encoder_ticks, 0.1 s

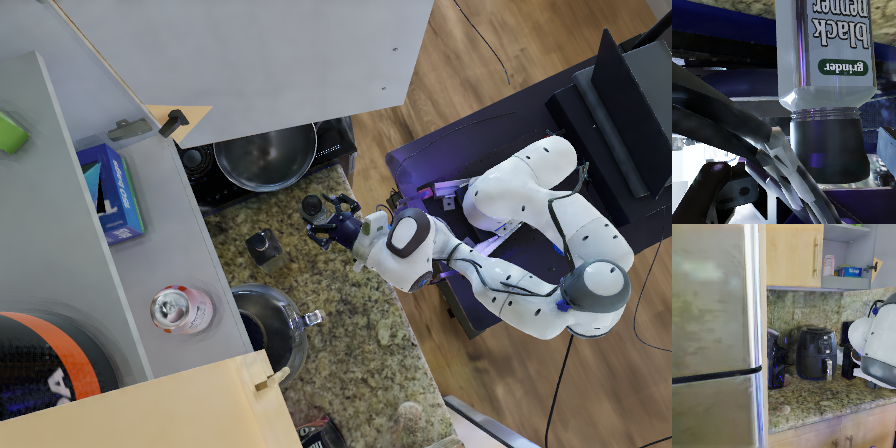R joints -85 -65 89 -162 -26 180 107, 455 -178 87, 39 -83 -40, 91 42 2, 74. Camera 540 116 1469, -8 -17 -98, -90 44 0
1079,1303,3066,207,1748,4100,3270,74

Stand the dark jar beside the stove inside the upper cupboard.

1061,1268,3078,216,1728,4113,3293,74
